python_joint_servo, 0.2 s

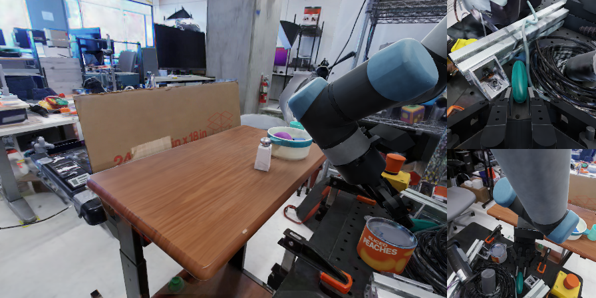R joints -196 -66 127 -112 -116 143, 301 -56 -10, -66 -27 -70, -47 88 11, 19. Camera 337 432 251, 59 -71 -38, -75 -66 6
arm.servo_j([-3.414, -1.155, 2.210, -1.954, -2.022, 2.492])
arm.gripper.move(0.019)

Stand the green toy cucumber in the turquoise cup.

arm.servo_j([-3.414, -1.154, 2.210, -1.953, -2.023, 2.492])
arm.gripper.move(0.000)
